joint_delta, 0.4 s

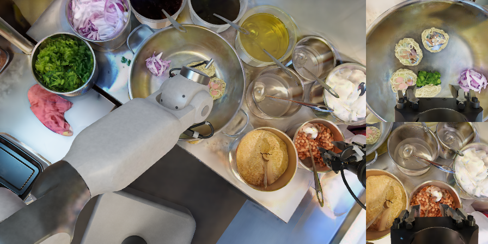R joints -97 -72 22 75 110 -23 -47, 604 -354 183, 28 10 -95, 63 -77 11, 38. L joints 114 90 -60 -70 -7 -35 31, 652 34 97, 33 -1 -95, 4 100 1, 67. Camera 448 54 949, 11 -5 -99, 33 -94 8

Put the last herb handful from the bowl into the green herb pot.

R500500500500500500500501 L534506504517511524487501
